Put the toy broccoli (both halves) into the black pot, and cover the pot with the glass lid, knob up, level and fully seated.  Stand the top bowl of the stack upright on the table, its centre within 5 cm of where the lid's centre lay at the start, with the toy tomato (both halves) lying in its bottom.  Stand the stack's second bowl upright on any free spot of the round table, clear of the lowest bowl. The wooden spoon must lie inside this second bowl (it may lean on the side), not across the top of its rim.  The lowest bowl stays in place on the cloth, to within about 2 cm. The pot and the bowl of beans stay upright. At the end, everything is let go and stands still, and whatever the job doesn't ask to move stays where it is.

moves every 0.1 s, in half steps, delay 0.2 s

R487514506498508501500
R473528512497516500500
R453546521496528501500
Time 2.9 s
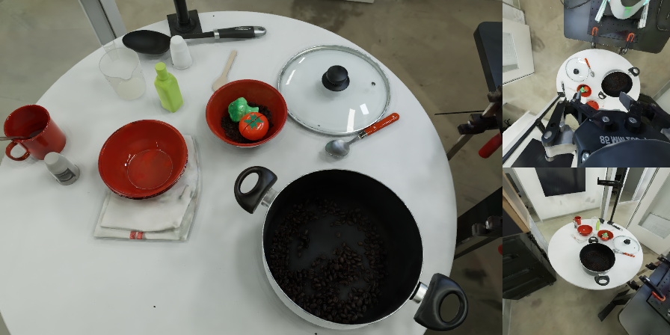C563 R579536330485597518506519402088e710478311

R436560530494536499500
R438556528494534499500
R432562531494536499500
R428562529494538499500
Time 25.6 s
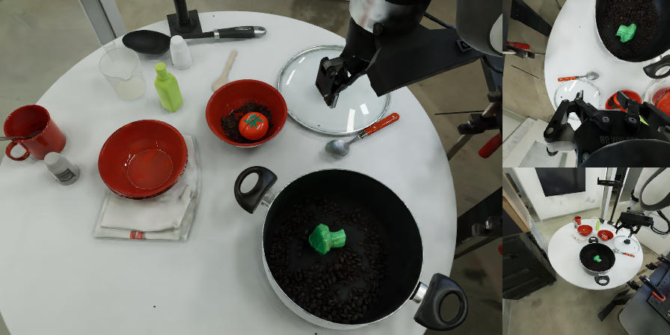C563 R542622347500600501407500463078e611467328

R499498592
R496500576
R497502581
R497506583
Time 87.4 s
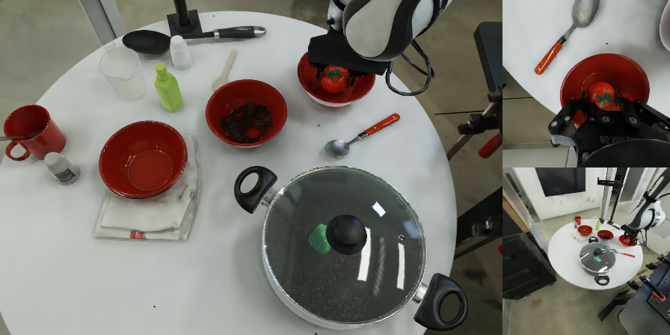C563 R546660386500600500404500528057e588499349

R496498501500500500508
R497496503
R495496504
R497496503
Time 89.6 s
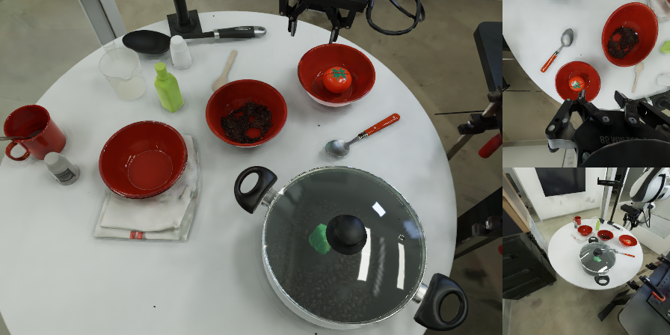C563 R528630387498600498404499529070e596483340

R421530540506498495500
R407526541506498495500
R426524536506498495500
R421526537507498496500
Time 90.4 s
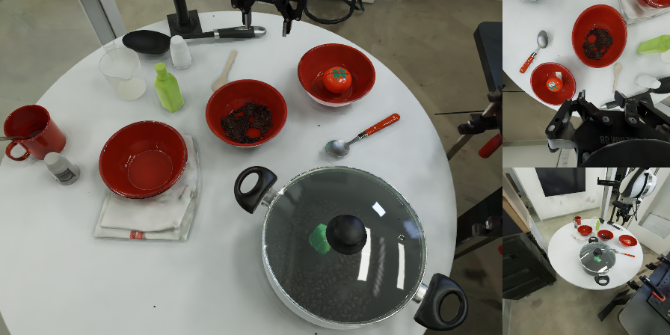C563 R507630392499600497404499529070e587495342

R418548540506498495500
R414554541506498495500
R430550538506498498500
R447562534507498499500
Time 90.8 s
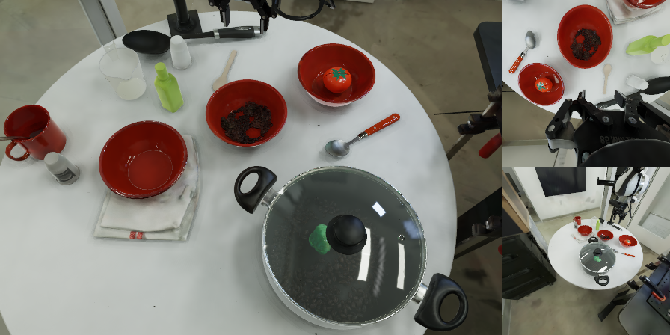C563 R496631395499600497404500529070e583503343

R466568531506498498500
R475568529506498498500
R478564526
R482552525
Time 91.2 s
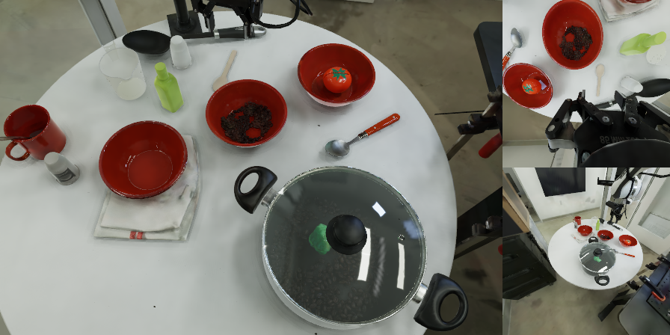C563 R489636396500600498404500528070e580513345

R487546522
R490542519
R493540519
R494540518
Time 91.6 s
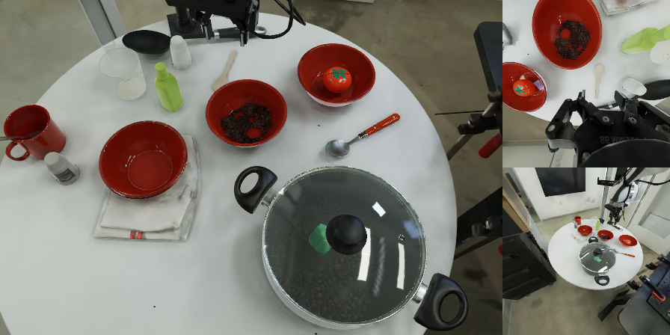C563 R488642397500600498404500528070e579520346

R496540517
R496538517
R496534514
R494528515
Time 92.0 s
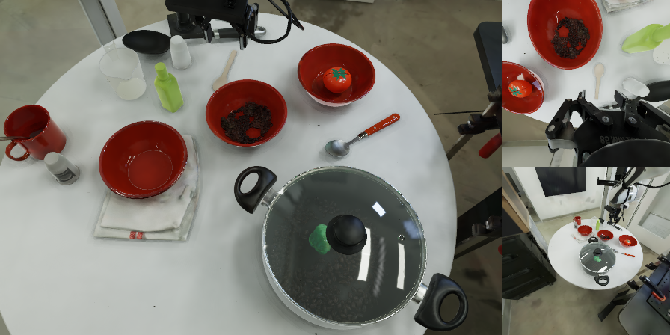C563 R487644398500600498404501528070e578522346

R494524515
R494522515
R496520514
R499520514
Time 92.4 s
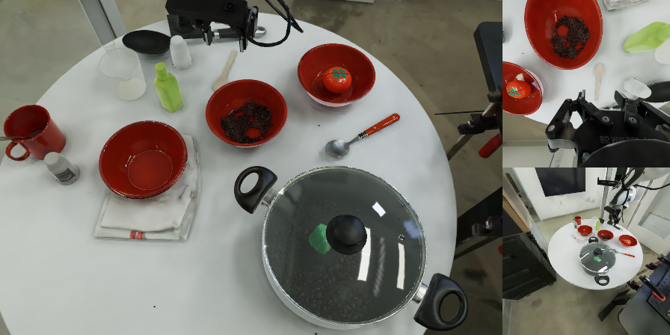C563 R487646398500600498404501528070e578524346

R499520511
R498516510
R495508504
R494502499
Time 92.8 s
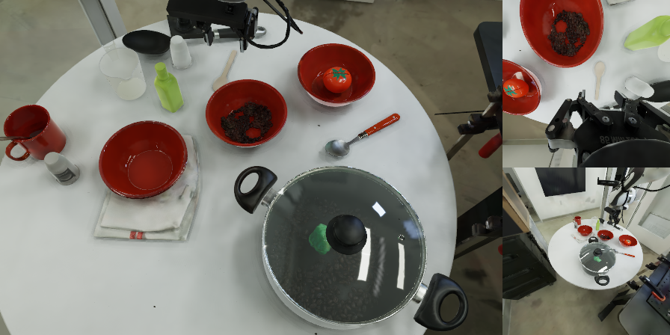C563 R487648399501600500404501528070e578525347

R496496498
R497496497
R502496499
hold
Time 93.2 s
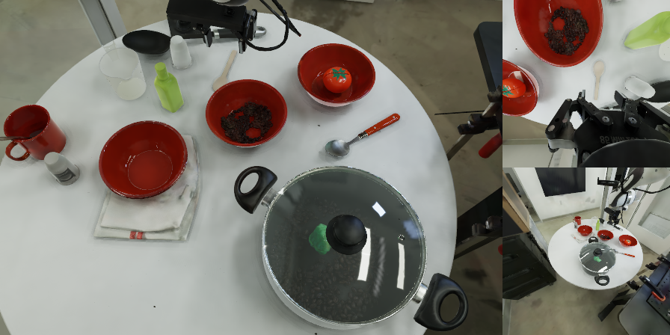C563 R487649400500600500404500528070e578527347

R504498499
R504498499
R503498497
R503498497
R503498497
R503498497
R503498497
R503498497
R504498499
R504498499
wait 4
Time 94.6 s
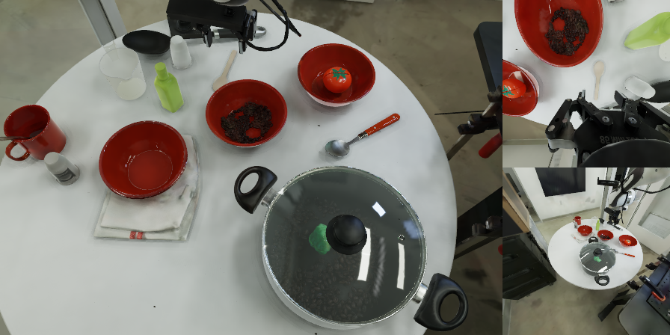C563 R487649400501600500404501528070e578527347

hold
hold
hold
hold
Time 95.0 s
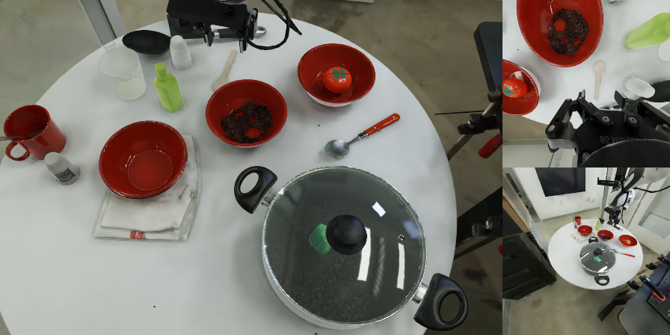C563 R487648400501600500404501528070e578526347

hold
R494518499
R492534499501502502500
R492552499
R490564501
R487558503
R482554507
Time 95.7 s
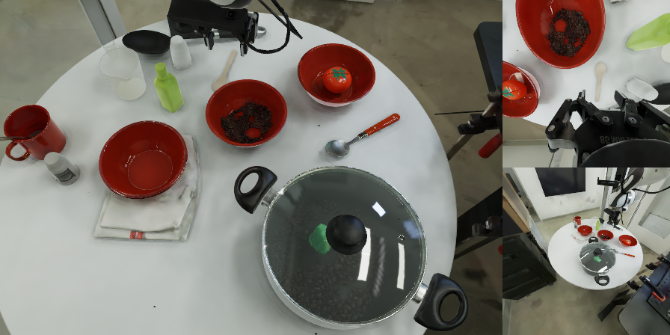C563 R488651399501600499404501528070e578527347

R479548509
R478542511501504502500
R478540511
R481538511
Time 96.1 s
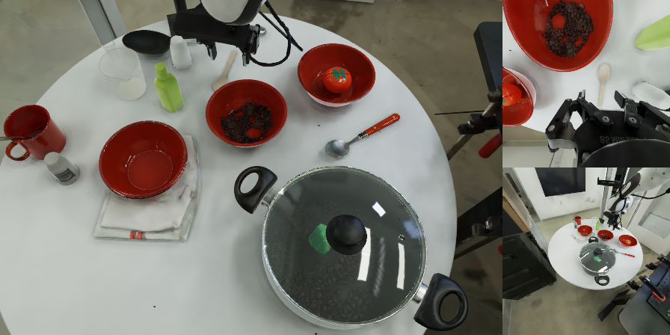C563 R488657398501600499404502528070e578532347

R485536510
R486534509
R486532509
R488528507
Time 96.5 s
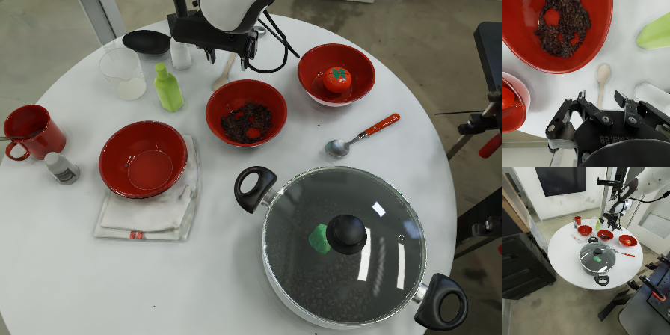C563 R487660398501600500404501528070e577536347

R488526507
R490522506
R490518506
R491514505
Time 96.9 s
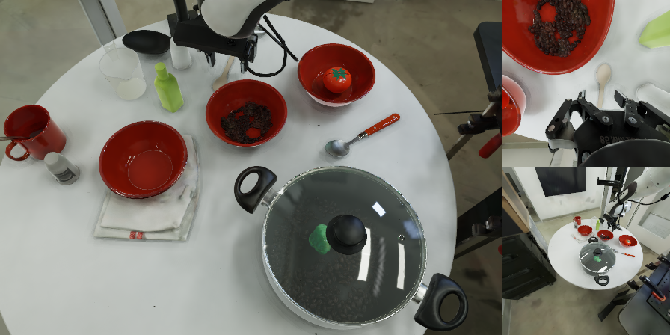C563 R487663398501600500404501528070e578539347

R491512505
R493512504
R493512504
R490508503
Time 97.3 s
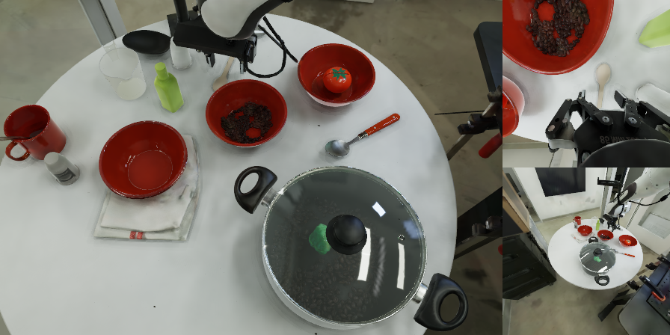C563 R487663399501600500404500529070e578540348

R481498505
R477488506
R480488504
R484488503
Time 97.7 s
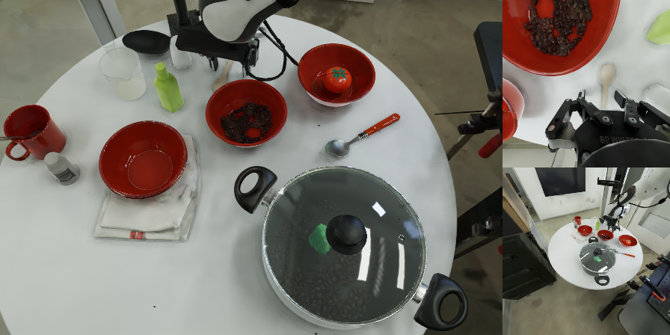C563 R488666399502600499405502530070e578543348

R491488502
R496492501
R500494500
R503498500
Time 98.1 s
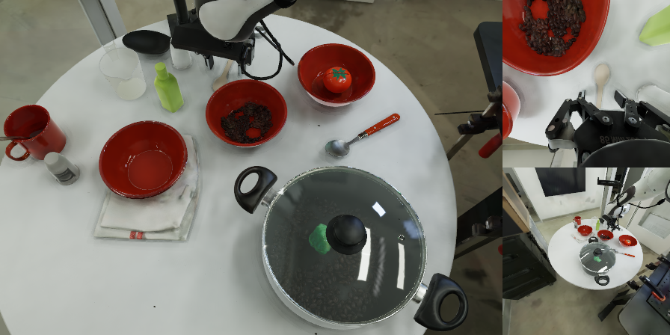C563 R486665399501600500404501529070e578545348

R504498499
R504498499
R504498499
R504498499
R504498499
R504498499
R504498499
R504498499
R504498499
hold
R502496499
R500496500
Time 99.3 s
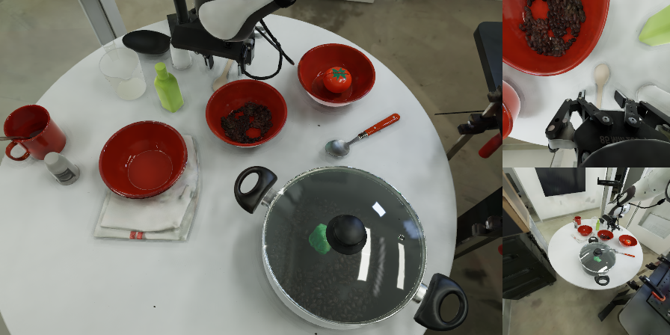C563 R486665399501600500404501530070e578545348

hold
hold
hold
hold
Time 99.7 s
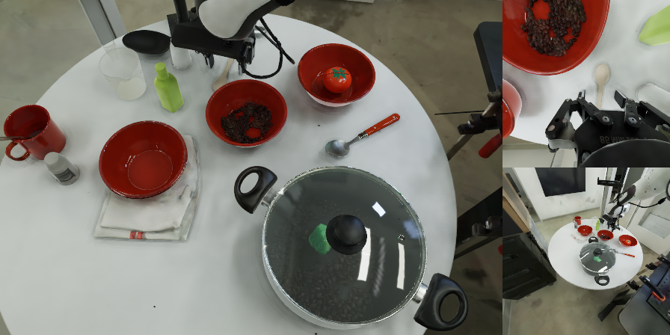C563 R486665399501600500405501530070e578544348

hold
R497502500501500502460
R497500500501500502460
R497500500501500502460
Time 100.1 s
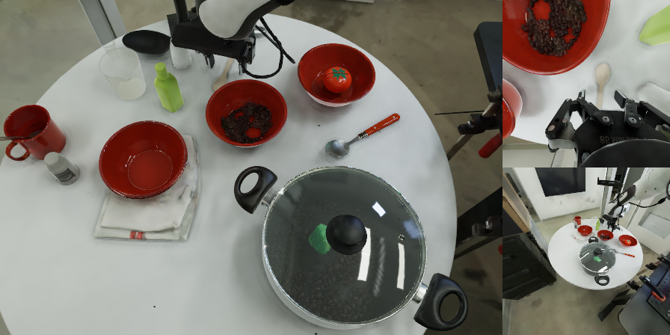C563 R486665399501600500405501530069e578544348

R497500500501500502460
R497500503501500502460
R498500501501500502460
R498500501501500502469
